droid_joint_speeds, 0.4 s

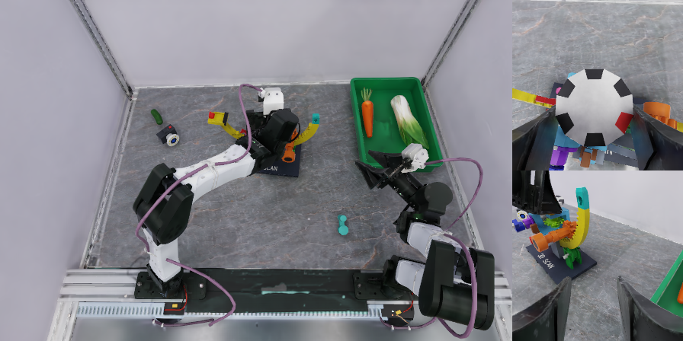R joints -14 66 10 72 -54 12, 295 -234 201, 75 64 15, 65 -76 0, 45. L joints -45 107 81 -8 -46 -24, 423 30 177, 91 8 -40, 8 -100 -3, 70. Camera -149 24 948, 48 4 -88, 1 -100 -4

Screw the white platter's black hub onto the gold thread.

[0.00, 0.00, 0.00, 0.00, 0.00, 0.00, 0.45, 0.00, -0.01, -0.02, 0.03, 0.01, 0.00, 0.15]
